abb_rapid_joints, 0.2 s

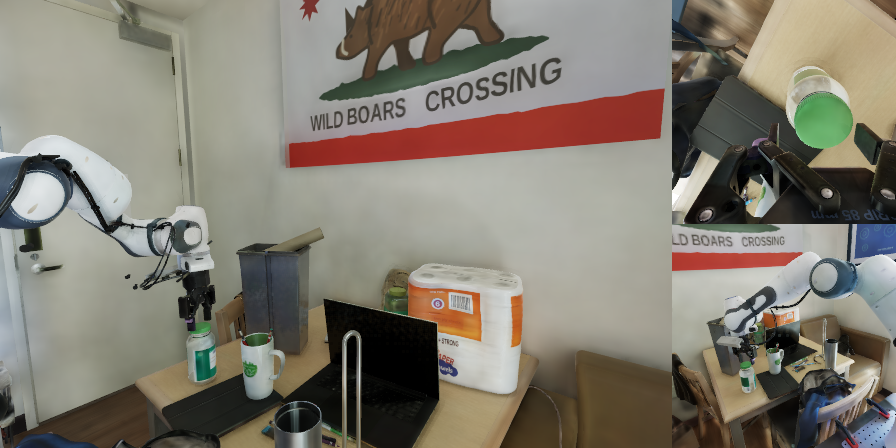R joints 17 41 11 -80 -12 119 88, 653 295 177, 0 -5 -100, 86 52 -3, 77. Camera 218 -619 569, 75 65 -11, 66 -75 -2
MoveAbsJ [17.3,41.5,10.7,-80.4,-11.6,119.2,88.0], vmax, fine, tool0;
g_MoveTo 77.3;

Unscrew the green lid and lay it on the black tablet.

MoveAbsJ [15.9,42.0,11.9,-81.1,-9.9,121.9,86.3], vmax, fine, tool0;
g_MoveTo 77.7;
